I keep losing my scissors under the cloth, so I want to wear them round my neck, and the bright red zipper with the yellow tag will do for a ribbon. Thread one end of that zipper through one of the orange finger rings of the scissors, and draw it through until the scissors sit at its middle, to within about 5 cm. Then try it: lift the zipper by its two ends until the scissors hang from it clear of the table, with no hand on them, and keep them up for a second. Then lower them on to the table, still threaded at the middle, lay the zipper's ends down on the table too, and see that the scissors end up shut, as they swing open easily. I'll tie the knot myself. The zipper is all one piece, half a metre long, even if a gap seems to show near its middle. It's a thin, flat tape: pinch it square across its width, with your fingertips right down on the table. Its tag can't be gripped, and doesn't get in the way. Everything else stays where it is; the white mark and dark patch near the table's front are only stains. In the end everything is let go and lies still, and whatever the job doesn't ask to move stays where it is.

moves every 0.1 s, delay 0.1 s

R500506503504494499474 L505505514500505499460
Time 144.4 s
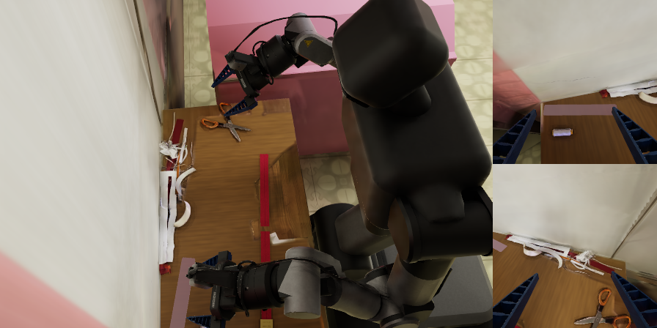C559 R481744444423557472464497593101e592731458 L470749313420560506507499600101e578742308

R500512505508487498475 L511509527499510499460
R500509506506491499486 L510508522499508499460e511496480
R500509506505491499500e498486522 L510509522500508499474e509494473
R501512506507487498500e496482528 L512511528498512499487
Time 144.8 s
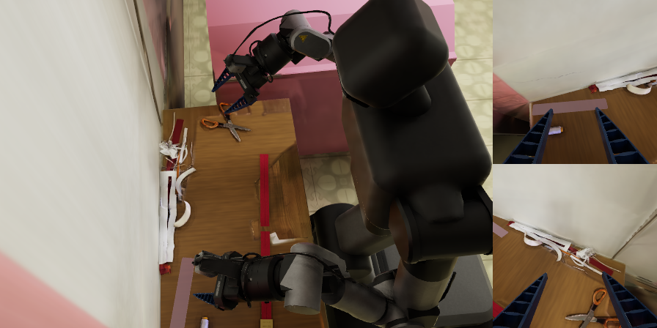C559 R480747446428561466450489586076e591728465 L473751322422561516519500598047e581741303

R501512507507490497500 L510509522499509498500
R501511505506490498500 L509508522499508498500e501494481
R501513505507487498500 L512510528499510499500e501493478
R500510505506491498500 L510508523499509499500
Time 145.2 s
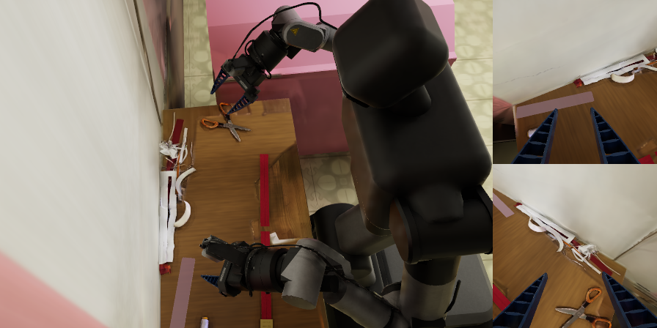C559 R481753449437567461435482574076e588723473 L477755333426562525533500594044e582739298

R499509504506490498500 L510509522499509498500
R500512504508486498500e489484520 L511510528499511499500
R500509505505491499500e492485517 L509507522500508499500
R501511505506490498500 L510508522500508498500e496497492
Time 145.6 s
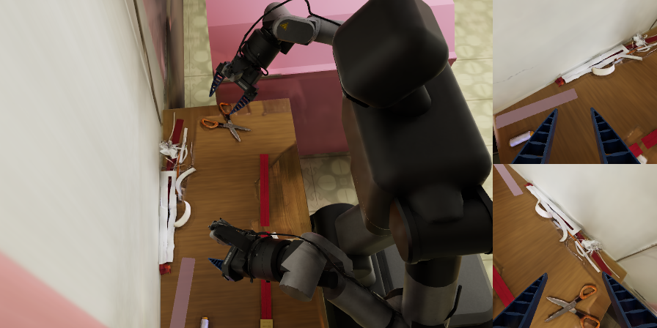C559 R481756450443571459425477562076e584719478 L481758342430564533544501590044e582738295

R502515506508487497500 L512511528499511498500e494497491
R500509505506490498500 L509508522499508499500
R500509504505490498500 L509508522499508499500
R500512505507487498500 L511510529499511499500
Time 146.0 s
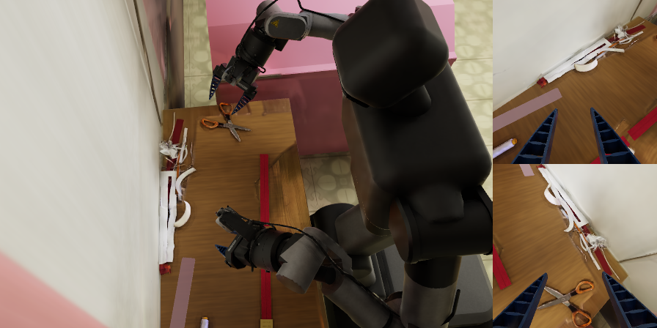C559 R482761453453577457415473545076e579714483 L485762352437566541556501583044e581738294

R499509504506491499500e489485512 L509507523500508499500
R500509504506490499500e489483513 L509507523500508499500
R503514507508486497500 L512510529499511499500e488499498
R501510505506491498500 L509508524500509499500e489498496
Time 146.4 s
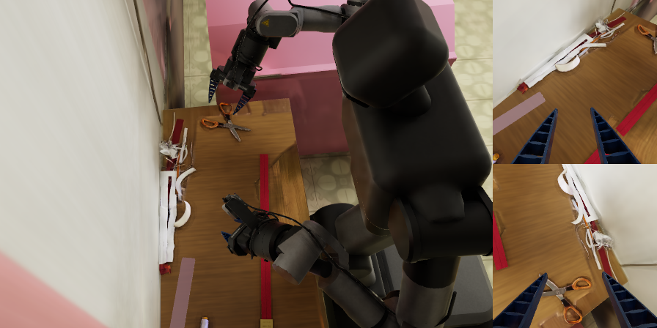C559 R482765455461582458409471529076e575710487 L489765362444567548565500576044e578738294

R499508504506490499500 L509509522499509499500
R500512506508486498500 L511512527499511499500
R499509504506491498500e486486508 L509508523500508499500
R499509504506491498500e486485508 L508509522500508500500
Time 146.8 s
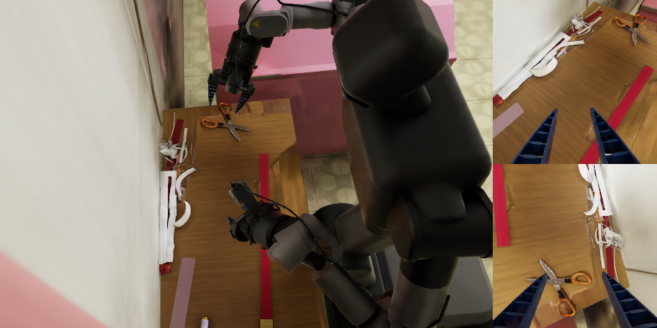C559 R482769457469587461405471511076e569707489 L493769372452568555575500566044e574738294

R502513507508486498500 L510513528500511500500
R500509504505490499500 L509510522500508499500
R499509504506491498500 L508509522500508500500
R500512507508487498500e482490503 L511513527500511500500
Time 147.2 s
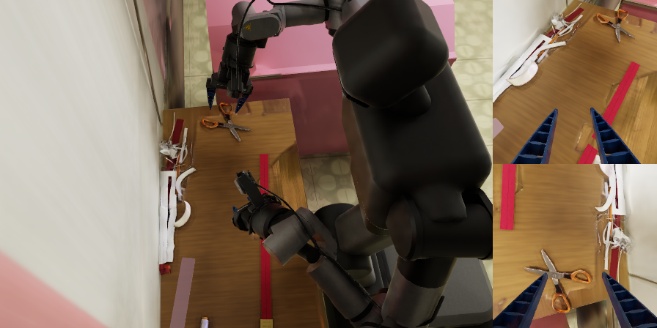C559 R482774459478591465404474492076e563703491 L497774382460569561584500555044e570739297

R499508505506490499500e486488504 L509510521500508500500
R500509506506490498500 L508510522499508500500
R500512506508487498500 L510514528499511500500
R499509505506491499500 L509510522500509500500
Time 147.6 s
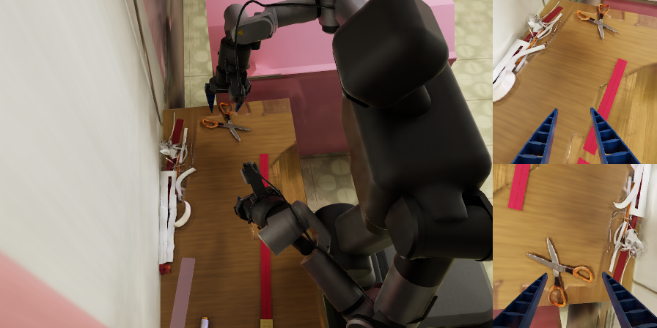C559 R482779462486595472407478472076e557700491 L501779392469569565591501542044e566739300

R499508504506490499500 L508510521500508500500
R500512507508486498500e484493499 L511513528500511499500e479497508
R500509504506490498500e486491500 L509509522500509499500e481496505
R500508506507491499500 L507510521499509501500
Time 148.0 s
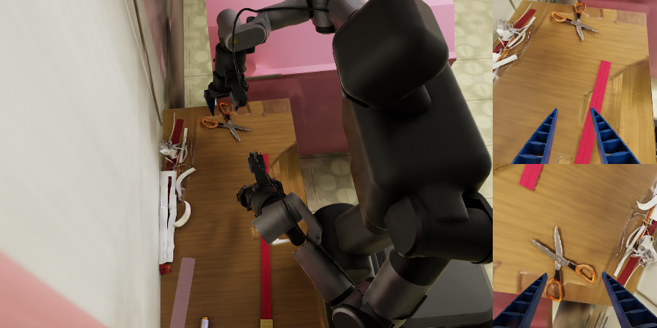C559 R482782464491597478411482458076e552700490 L504783400477570568595500532044e560738304

R499511507508487499500 L511514528500511500500
R500509504505490498500 L509510522500508499500
R499509502505491498500 L507509519499507500500e481494508
R499510505507489499500e488495497 L509510522500509500500e478493510
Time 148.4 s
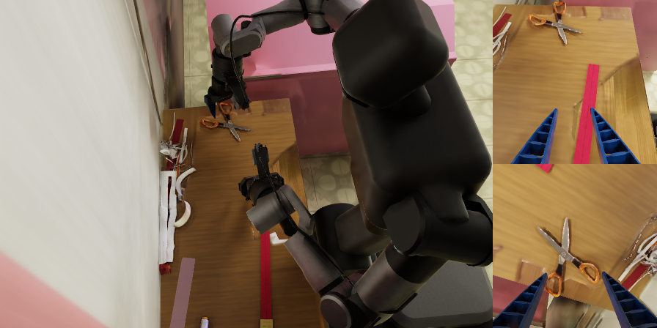C559 R482787467496599488420489441076e548699489 L508789410487570570598500518044e554737309

R500509503506490499500e489494498 L509510521500509500500
R500504504504494499500 L504506512499505500500
R500504502503496499500 L504504510500504500500
R500505502503495499500 L505505511500504500500e487494505
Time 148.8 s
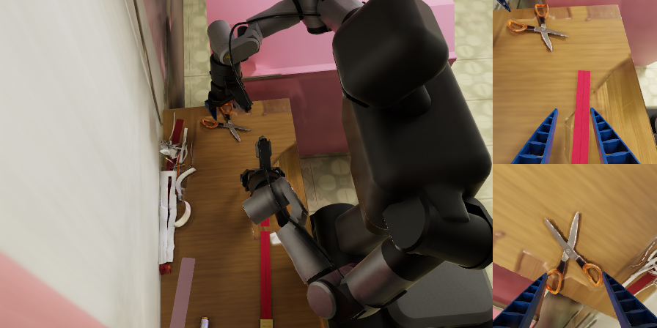C559 R482789468498600494426495433076e545698488 L510791416494570571600500509044e548735312

R500505501502495499500 L505506511500504500500e485492505
R499504502502496500500e494494500 L502505508499504501500
R500503502502497500500e494493500 L502504506499503500500
R501502503502497499500 L503502507
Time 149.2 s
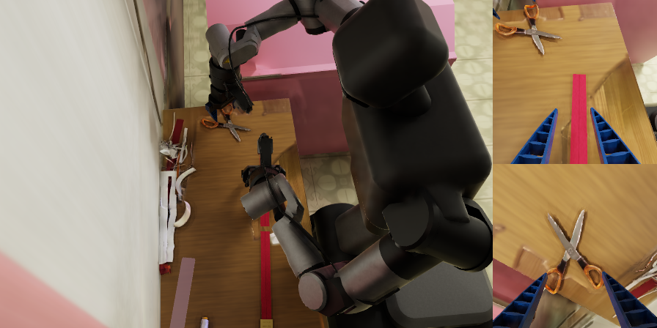C559 R482791469499600497430497428076e543698487 L512793420497571571600500504044e544733314

R500502501502497499500 L502502505500502500500
R499502501 L502502505e488493500
R499502500501498500500 L502502505500502500500e487492500
R500502500 L501504502
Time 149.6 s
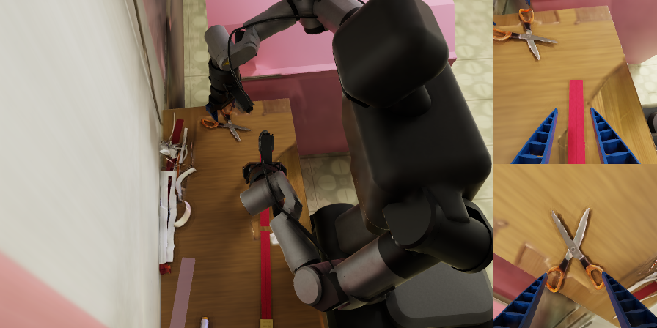C559 R482792469500600499432499426076e542697487 L513794422499570571600500502044e542732316

R501502499501498500500e496495500 L501502502
Re496494501 L501500502
Le495497499
Le495497499
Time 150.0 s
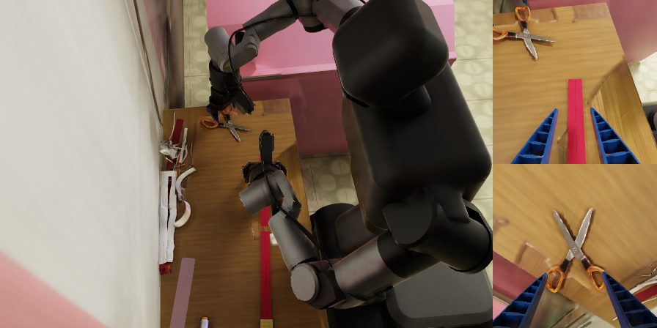C559 R482792470500600500434500425076e541696487 L513794423500570571600500501044e540731316

hold
hold
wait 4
R498509502 L501511500
R498517502 L501520501
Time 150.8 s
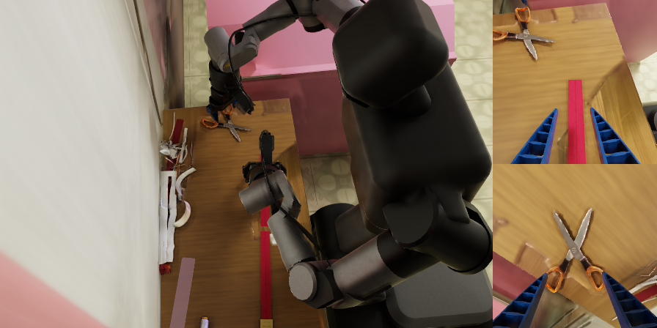C559 R482793469499600500434499425076e541697486 L512796423499571571600501501044e540731317

R499519502 L504520501
R499516501 L503514501
R499513502 L502511501
R499511501 L502509502e495497502
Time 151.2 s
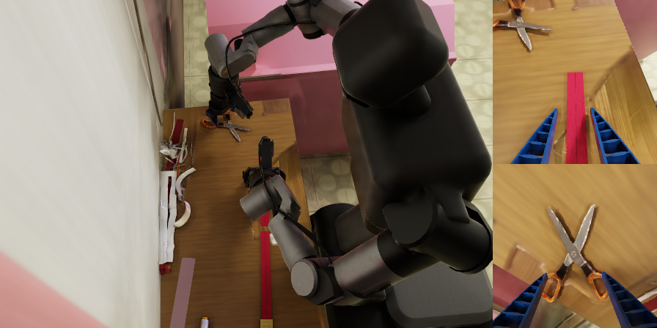C559 R481800470500600500434500425076e540701484 L513803422499571571600500501044e540731318

R499509501 L502507502e494496501
R499506501 L501505499
R500505501 L501504498
R500505501 L501504497
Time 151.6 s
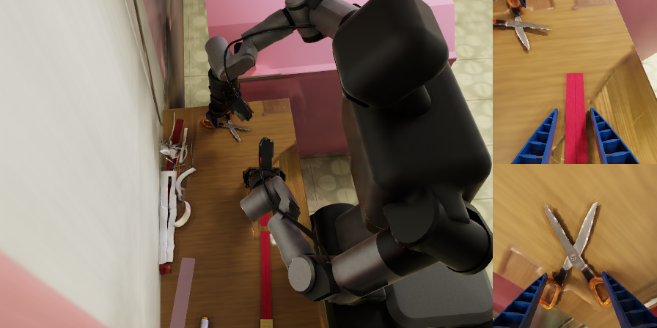C559 R481802470500600500434500425076e540702483 L513804424499570572600500501043e539730319

R500506501 L501504497
R500506501 L502504497e494496498
R500506501 L502504497e493495498
R500504501 L501504497
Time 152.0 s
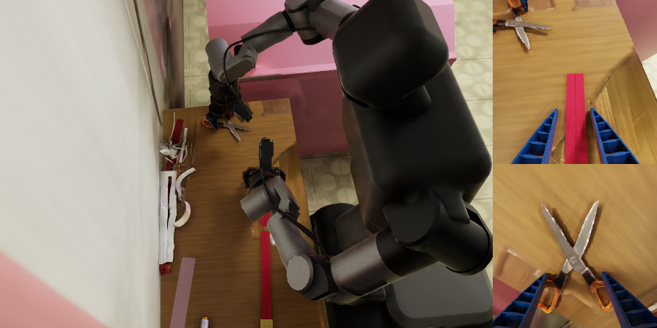C559 R481804470500600500434500425076e539703483 L513804424499570572600500501043e538730319

R500503501 L501504497
R501503500 L501504497
R501503500 L501504497
R501503500 L501504497
R501503500 L501504497
R501503500 L501504497
R501503500 L501504497
R501503500 L501504497
R501503500 L501504497
R501503500 L501504497
R501503500 L501504497
R501503500 L501504497
R501503500 L501504497
R501502500500499500460 L501504497
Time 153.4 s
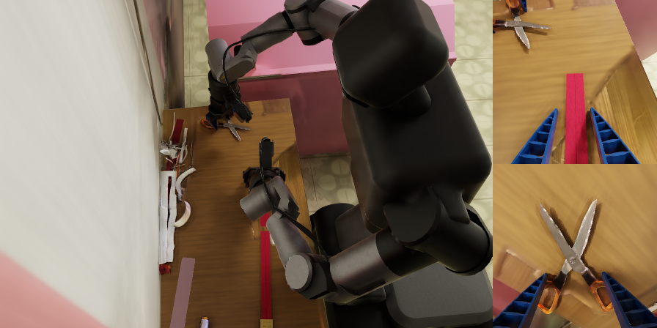C559 R481804470500600500434500425076e539703482 L513804424499570572600500500043e538729319

R501501500500499500460 L501504497
R502499501500500499460 L501504497
R502499502500500499460 L501504497
R501499502500500500470 L501504497
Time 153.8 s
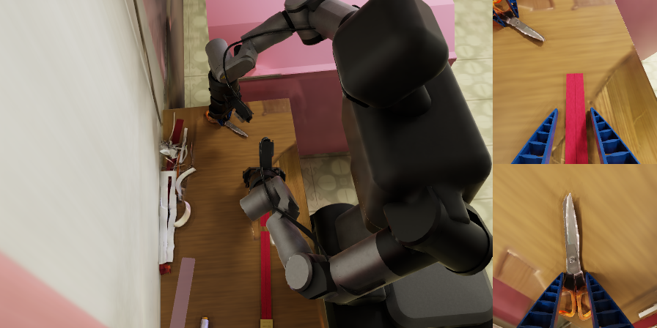C559 R481804470500600500435500424029e539703483 L513804424499570572600500500043e538729319

R500499501500500500472 L502504497
R500500500500500500472 L501504497
R500500500500500500472 L501504497
L501504497
L502504497
L501504497
L501504497
L502504497
L501504497
L501504497
L501504497
L501504497
L502504497
L502504497
L501504497
L501504497
R501490500500506499490 L502503497499499500495
R501479499499512498490 L501502497499499500495
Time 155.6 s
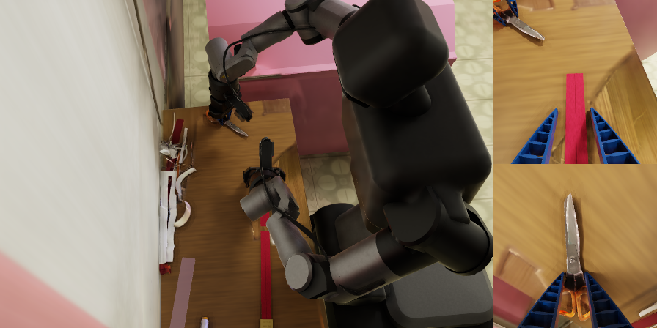C559 R482803470501600500433500426029e539703483 L513804424499570571600500501042e538729319

R501480498499515498490 L502502497499500499495
R502486496499517497490 L501502497499500499495
R504491494498518497490 L500502497499500500495
R502491494498518497490 L501502498500500500495
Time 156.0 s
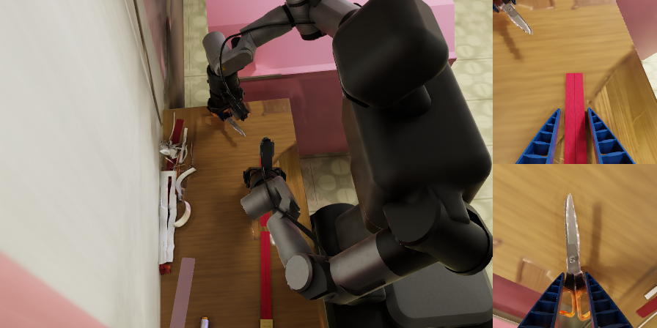C559 R483797469505600497415503447029e539700484 L513804424499570571600500501035e537729318

R504492495499518496490 L501502498500500499495e493494499
R503492495499519497490 L501502498500500499495e492494499
R503492494498519497490e497491503 L501502498499501500495
R505492494498518497490e497489503 L501502499499500500495
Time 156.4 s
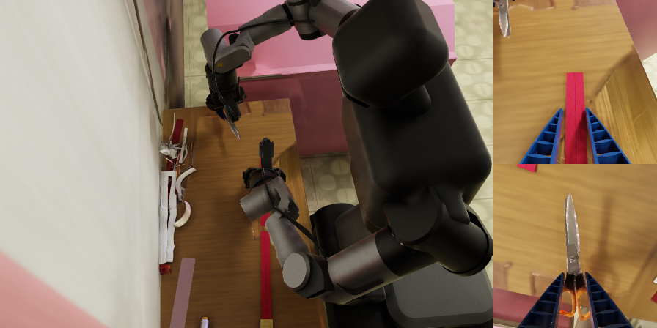C559 R485794467509599493405507469029e539700484 L513804423499570571600500501030e536728318

R504492497499518497490 L501502499499500500495
R504493495499518496490 L502502499500500500495
R505495494499518496490 L503502499500500499495
R504497493498519497490 L502502499500500499495e495496500
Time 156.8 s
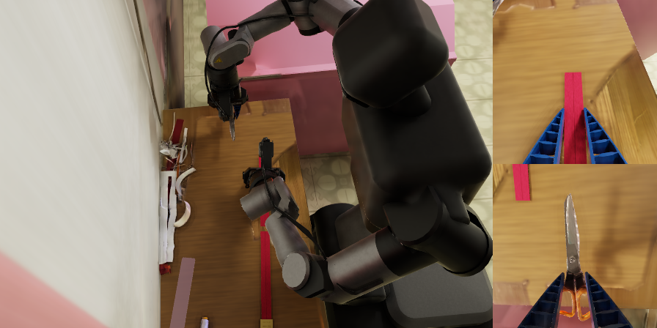C559 R488791464512599489401512496029e539697485 L513804423499570571600501501025e536728318

R506499492498519497490 L502502499500500499495e494495500
R507501493499519496490e500493503 L502502499499501500508
R507501493498518496490e500492503 L502502499
R506500495499518497490 L502502499
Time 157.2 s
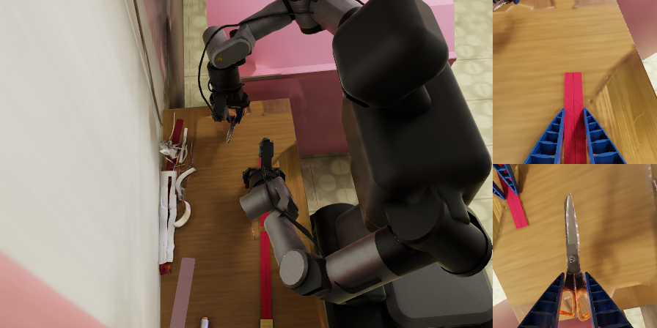C559 R490791461513598483405517524029e539697486 L513804423499570571600500501024e534727318

R505500494499519497490 L502502499
R507501492499518496490 L502502499
R506500492498518496490 L502502499
R506500492498519497490 L502502499
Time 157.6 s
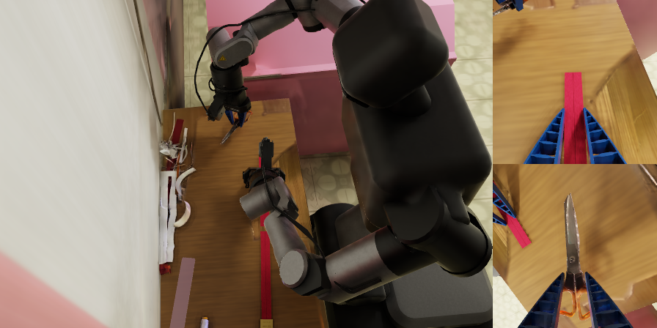C559 R493792457513596476418524552029e541696487 L513804423499570571600500501024e534727318

R506501493499519497490 L502502499
R507501493498518496490 L502502499
R507500493498519496490 L502502499e494495500
R507500493499519496490 L502502499e494494500
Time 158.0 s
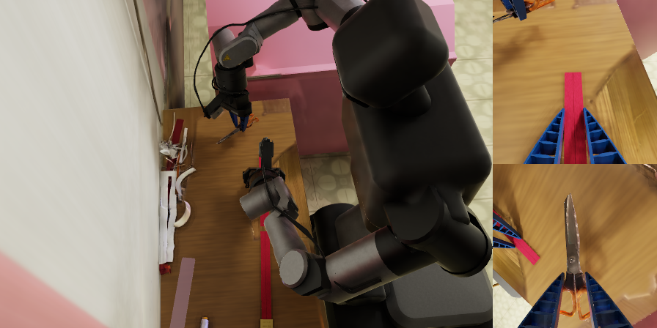C559 R496792454510595471438529573029e544696488 L513804423499570571600500501024e534726318

R507501492499518496490 L502502499
R506501492498518497490 L502502499
R507500493498519497490 L502502499
R508500494499519496490 L502502499
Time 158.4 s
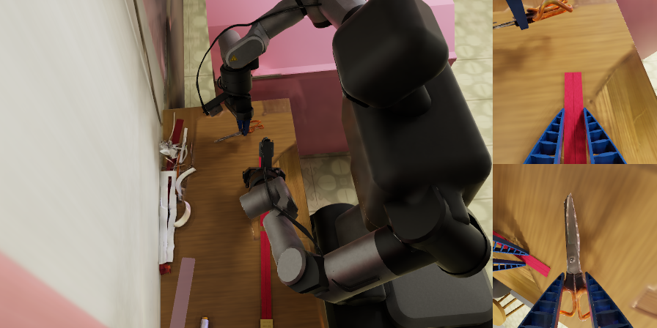C559 R498793451506594467462533587029e547695490 L513804423499571571600500501025e533726318

R507501494499517496490 L502502499
R505501494499514497490 L502502499
R504500495499511498490 L502502499
R502499498499505499490 L502502499
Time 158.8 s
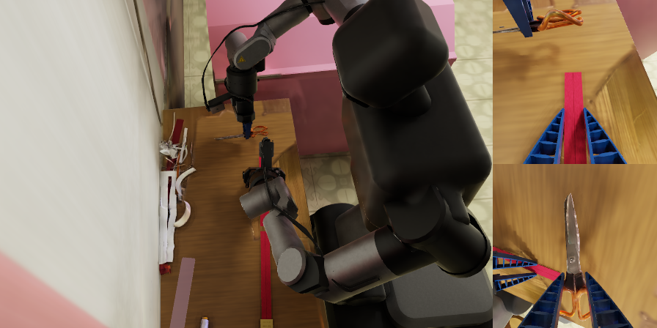C559 R500793448504593464482536592029e550694491 L513804423499571571600500501025e533725318

R502500499499505499490 L502502499
R502500498500509499490 L502502499e495495499
R504500497500510498490 L502502499e495495499
R504500497499509498490 L501502498
